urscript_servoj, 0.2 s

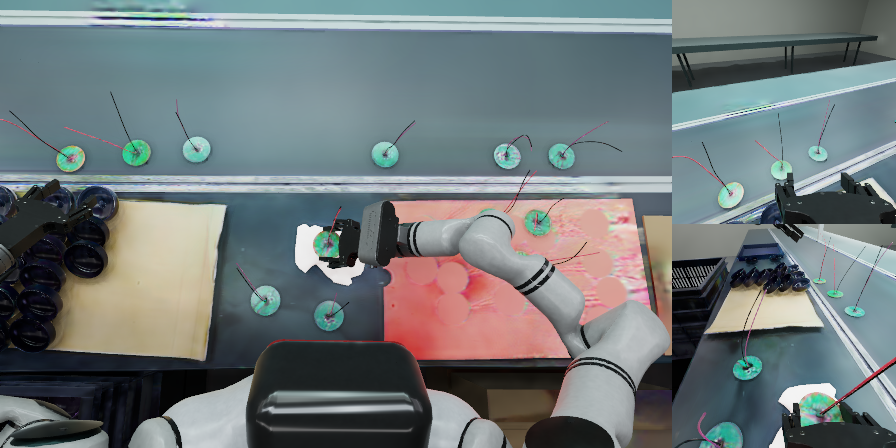R joints 26 92 -122 -97 -100 -56 132, 281 -10 63, 7 70 -71, 99 -12 -2, 55. L joints 4 -98 31 95 102 98 -128, 333 421 193, 76 -31 -57, -37 -93 1, 64. Camera 149 0 863, 21 -3 -98, 1 -100 3
servoj([0.4614, 1.6129, -2.1211, -1.6871, -1.7416, -0.9821, 2.3005]) # right
rq_move(35) # right
servoj([0.0694, -1.7109, 0.5411, 1.6646, 1.7831, 1.7084, -2.2349]) # left
rq_move(0) # left

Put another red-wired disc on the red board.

servoj([0.2296, 1.4561, -2.0284, -1.7976, -1.5967, -1.0568, 2.0806]) # right
rq_move(126) # right
